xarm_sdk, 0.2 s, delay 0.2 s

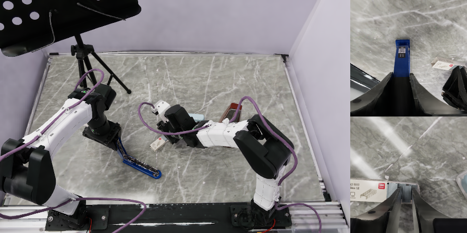R 313 8 26, 52 49 -70, 73 -68 6, 17. L 226 191 110, 1 0 -100, 89 -45 1, 25. Camera -183 8 952, 53 -3 -85, -2 -100 2
right.set_servo_cartesian([312.6, 8.1, 25.8, 175.0, -45.3, 50.7])
right.set_gripper_position(168)
left.set_servo_cartesian([226.0, 191.0, 109.6, 179.3, -0.1, 63.1])
left.set_gripper_position(238)

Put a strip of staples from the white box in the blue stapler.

right.set_servo_cartesian([309.8, 4.4, 24.8, 177.2, -44.7, 46.5])
right.set_gripper_position(123)
left.set_servo_cartesian([226.0, 191.1, 109.7, 179.3, -0.1, 63.0])
left.set_gripper_position(208)
